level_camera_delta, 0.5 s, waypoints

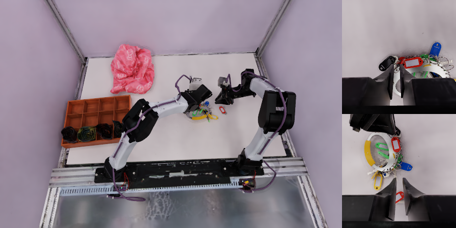R 244 869 538, -84 53 11, 13 1 99, 15. L 108 898 541, 7 72 69, 99 2 -12, 12. Camera 947, 0 89 47, 100 0 0

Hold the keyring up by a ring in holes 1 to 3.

R500500500500500500501 L496485474482478498499
